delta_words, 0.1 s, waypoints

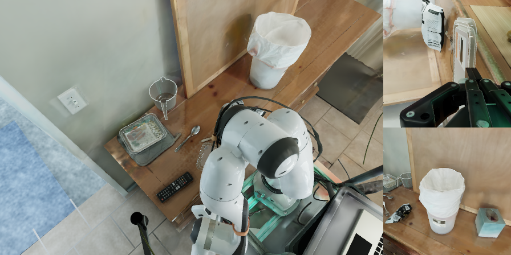R 111 1029 285, 29 22 93, -6 97 -22, 2. Camera 1073, -1 89 45, 100 2 0

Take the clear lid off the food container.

R left 4 down 19 tipaway 4 ccw 1 tipright 1 close 2
